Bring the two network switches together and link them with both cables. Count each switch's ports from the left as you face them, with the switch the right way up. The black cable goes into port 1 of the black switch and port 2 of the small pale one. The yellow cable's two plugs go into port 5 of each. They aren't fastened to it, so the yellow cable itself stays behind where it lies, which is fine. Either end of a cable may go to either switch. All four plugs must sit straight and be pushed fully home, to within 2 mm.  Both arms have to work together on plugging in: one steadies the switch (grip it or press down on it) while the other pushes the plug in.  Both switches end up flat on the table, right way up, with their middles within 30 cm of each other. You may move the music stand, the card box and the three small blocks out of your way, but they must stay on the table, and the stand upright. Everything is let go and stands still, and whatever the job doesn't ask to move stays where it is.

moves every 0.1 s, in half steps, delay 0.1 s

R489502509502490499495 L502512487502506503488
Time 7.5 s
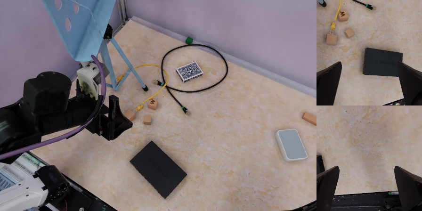C562 R582645247519582554563532429088 L482633312566555552574467441088

R480506518505478497495 L504524475505510509488
R457514538510452494486 L509554447511522519462
R439520555517432490489 L510576428517530527470
R425520570522416490481 L508598424522532531460
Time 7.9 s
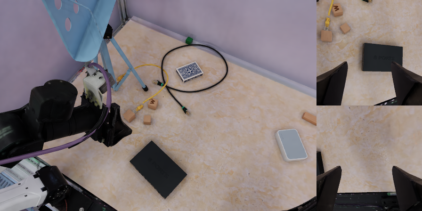C562 R577647249511581557573532440074 L485640303568559544568472432048

R421516579525408488488 L502606435527526531471
R422512585530406488481 L500618452526518526467
R420512586533404489489 L504626466526514522482
R416512584534404488481 L506616483523506512489
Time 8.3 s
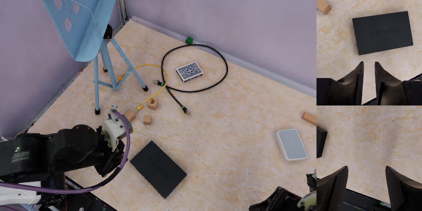C562 R566652259488577562592532478053 L484661288565568535555490417009

R416508584535402489488 L513598490521502504500
R414508583535402489481 L519560501516498496493
R413508581536400491489 L524534505511496491500
R411504582539400492482 L524506510508494489500
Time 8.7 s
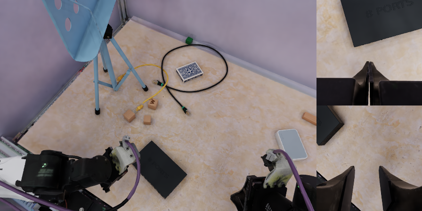C562 R555658268463574556593530523032 L483677285561570536550500413000

R411494587543400494489 L520494512505492488500
R410500590545398495484 L515490510503492489500
R411512587544398496491 L511492508502494492500
R410532581542398497488 L507496508503494494500
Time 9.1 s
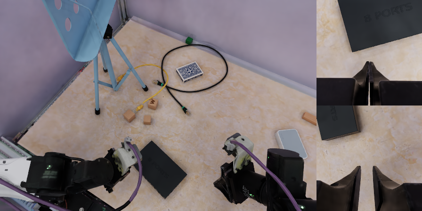C562 R543664279442570541573522564014 L485677286563568537551500414000

R410544576540398498494 L506496506503494496500
R416542566538406499493 L503498505503496496500
R424536557533414502500 L502498503
R442518535525434504494
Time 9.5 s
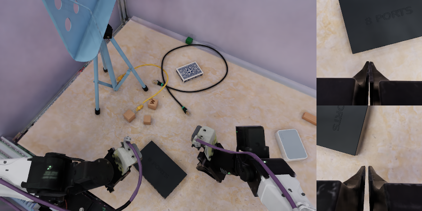C562 R532675291431569522539510592001 L486677287564566539553500415000

R456506520519450505500
R470494503511468508500
R477486497507480508500
R481484495502488508500
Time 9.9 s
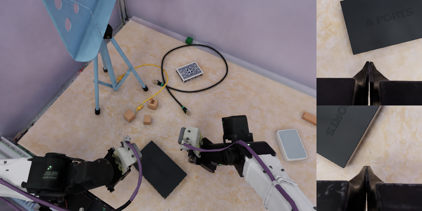C562 R529677294429569514522503598000 L486676287564566540553500415000

R484486495500490509500
R482484496500492509500
R482484496500492509500
R485486497500494509500
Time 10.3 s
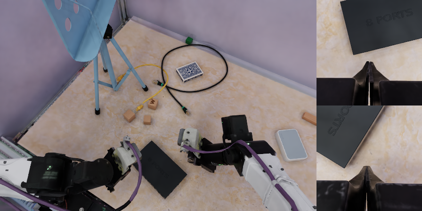C562 R528676294428568513519502598000 L486676287564566540553500415000

R489492497498496505500
R494498497
hold
hold
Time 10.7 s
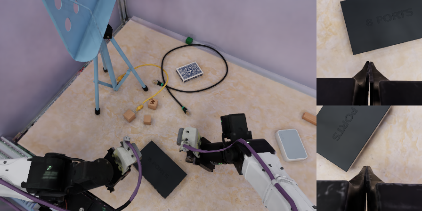C562 R527675294425566511517503599000 L486676287564566540553500415000

hold
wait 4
R495526496 L506524499
R489550488 L513548499
R487562485 L517558502
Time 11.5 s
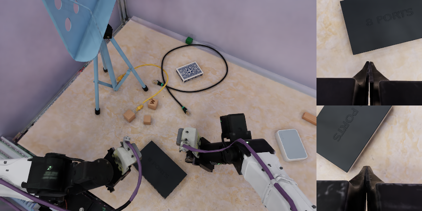C562 R526676294425565511516502599000 L486679287563566540553500415000

R486568480 L521548504
R489550485 L533518509501502490500
R490532490 L542498513500502484500
R491520489 L536490514499504487500
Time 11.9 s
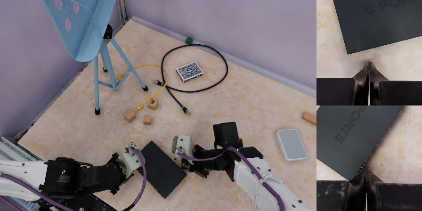C562 R523684290425565509515504599000 L487687287561568540553501415000

R493512483502506499500 L523492512500508491500
R492508470501512497500 L511492512501518493500
R490504458501518497500 L503494514501526497500
R487498452501524497500 L500494516501532497500
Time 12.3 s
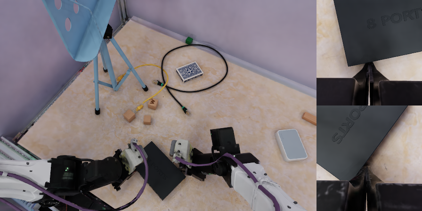C562 R522686288425565512518503598000 L488688290564567538552499414000

R484498452500526496500 L502496515502536499500
R485498460500530496500 L504496511502540499500
R486496467501530497500 L508496509503542498500
R486496471501532497500 L513494511503544496500
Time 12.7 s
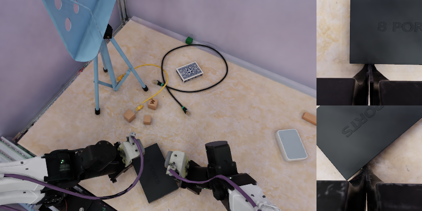C562 R518686279426565518526504596000 L486688294567568531543499410000

R485496474501532497500 L518492511503544494500
R483496478503534496500 L520490512502544495500
R481496479503534498500 L520492512503544496500
R482496480503534498500 L523492512502544499500
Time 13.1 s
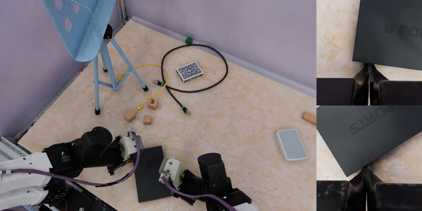C562 R514686274429566525536504593000 L487688298571567521529498404000

R484496484503534498500 L526492513503544496500
R484496488503534498500 L530492513503542496500
R485496490505536497500 L530492513503542496500
R486496492506536499500 L533492509503540496500
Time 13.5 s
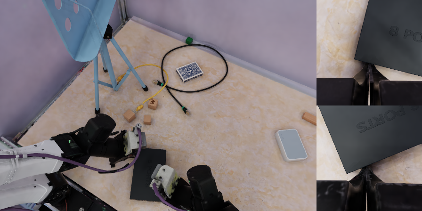C562 R509686270432567531546505589000 L489688301573567510515499401000

R486496492506536499500 L534490508500540496500
R488496495504536500500 L534494504500540496500
R489496497504538500500 L535494501498538497500
R490496499504538500500 L538494499498538497500
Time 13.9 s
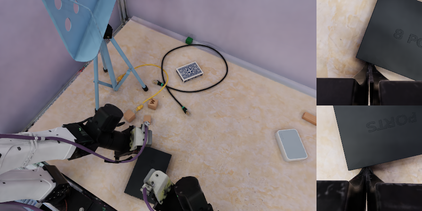C562 R504686267437567538555504584000 L494688303574567499500500400000

R492494498506538499500 L541496495496538497500
R493494499506538499500 L542496490496538497500
R496494500507538501500 L544496484495538496500
R497494502507538501500 L544496480494536497500
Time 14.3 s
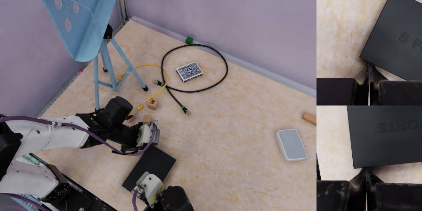C562 R500686264442568545563503577000 L499688305573568491487500401000

R496494505507540501500 L545496474494538497500
R497494506507540501500 L548496466493538499500
R498494508508540502500 L546496463493538499500
R503494514508536502500 L536496462492534498500
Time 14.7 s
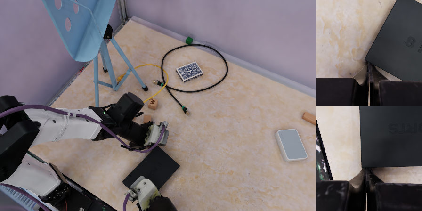C562 R496686261447568550571504570000 L506687304571568481473501404000

R506494519508532502500 L526496465490528499500
R509494520508526502500 L515496469490520499500
R510494522507520501500 L509496472490516499500
R509494520507516501500 L506496474490512499500
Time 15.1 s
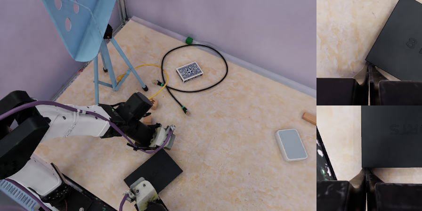C562 R496686261451568554576504565000 L509688303569568477466502406000

R509494520509514500500 L504496475489512497500
R509494520509514500500 L504496475487510498500
R509494520509512500500 L504496475487510498500
R508494518507510501500 L505496476490510499500
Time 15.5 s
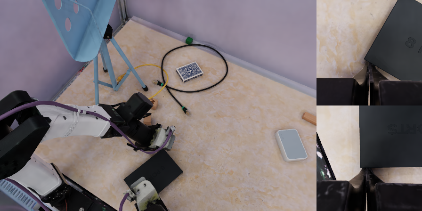C562 R496686262452568556578503562000 L509688302569568475465501406000

R506494515506506499500 L504496482492508498500
R503494510 L502496487495506498500
R500494504 L502496495
R499494503 L503496501
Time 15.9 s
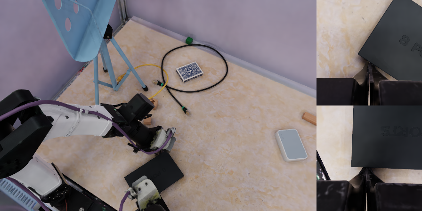C562 R497686263455567559580501560000 L509687299568567469461497408000

R497494502 L503496505
R496496500 L503498505
R496496500 L503496505
R496496500 L503498505
R496496500 L503498505
R496496500 L503498505
R497496502 L503498505
R498496501 L503498505
R498496501 L503498505
